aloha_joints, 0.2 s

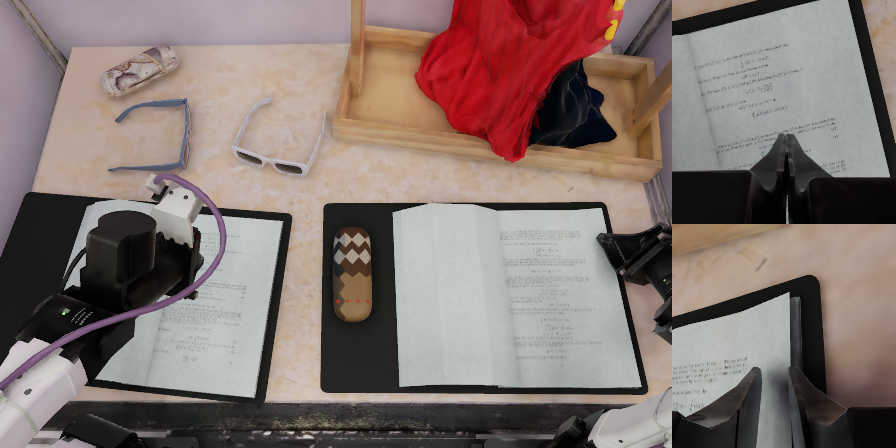R joints -44 107 31 42 -52 5, 341 -448 32, 92 20 -35, 0 -86 -51, 18. L joints -20 59 35 -17 0 0, 275 209 124, 71 -25 -66, -34 -94 0, 0. Camera 3 -17 841, 41 3 -91, 1 -100 -3
[-0.341, 1.026, 0.605, -0.296, 0.003, 0.002, 0.00, -0.770, 1.867, 0.538, 0.737, -0.900, 0.092, 0.21]

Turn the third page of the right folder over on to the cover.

[-0.341, 1.026, 0.605, -0.296, 0.003, 0.002, 0.00, -0.741, 1.816, 0.619, 0.471, -0.897, 0.044, 0.21]
